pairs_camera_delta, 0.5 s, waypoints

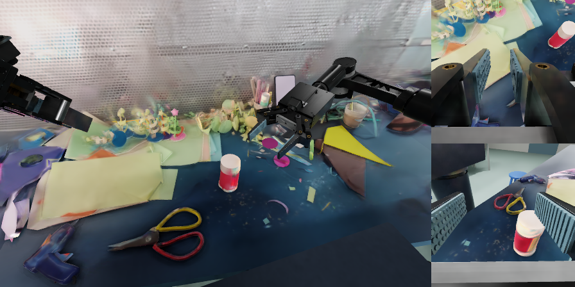R 109 3 459, -71 63 -31, -68 -49 54, 72. L -216 -36 310, 18 24 95, 95 21 -23, 21. Base. Head -16 42. Camera 466, 0 -74 -67

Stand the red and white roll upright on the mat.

done
